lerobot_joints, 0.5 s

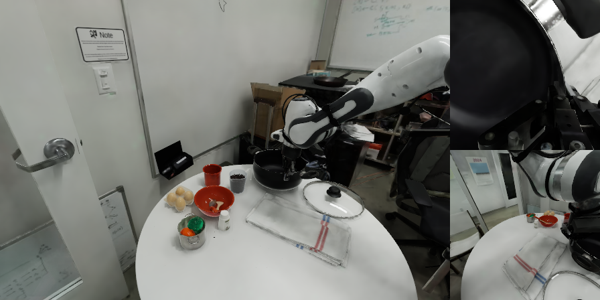R joints -26 80 9 -56 -14 137 -53, 700 -261 98, 2 -1 -100, -61 79 -2, 4. Camera 446 515 627, 53 -71 -46, -80 -61 1
{"j1.pos": -26.4, "j2.pos": 80.0, "j3.pos": 9.3, "j4.pos": -55.6, "j5.pos": -14.0, "j6.pos": 136.8, "j7.pos": -53.0, "grip.pos": 4}

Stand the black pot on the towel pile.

{"j1.pos": -24.4, "j2.pos": 57.8, "j3.pos": 7.7, "j4.pos": -90.5, "j5.pos": -15.2, "j6.pos": 149.6, "j7.pos": -44.6, "grip.pos": 0}
